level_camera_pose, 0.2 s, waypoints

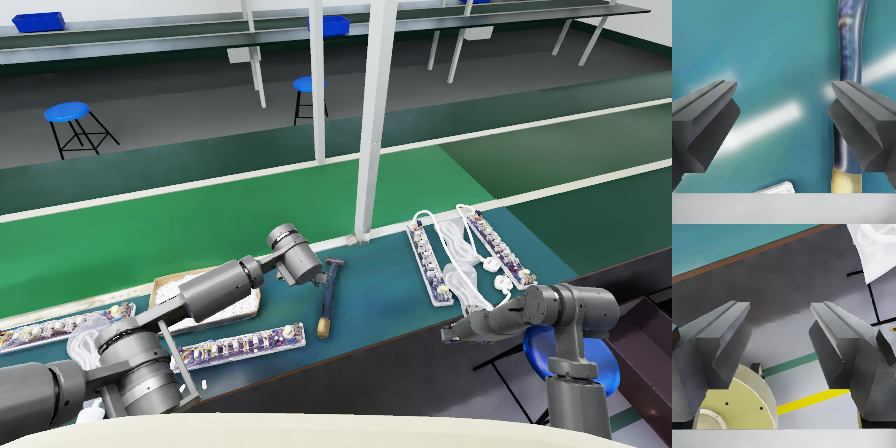R 303 731 358, 0 95 31, 100 0 -1, 38. L -82 748 532, 4 93 37, 99 0 -12, 59. Base. Camera 833, 1 70 71, 100 -1 0
R576683339500595531600500499038 L480687383504593537599500488059 B500500500

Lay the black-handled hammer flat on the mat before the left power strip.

L480687383504593538599500489059 B509496496
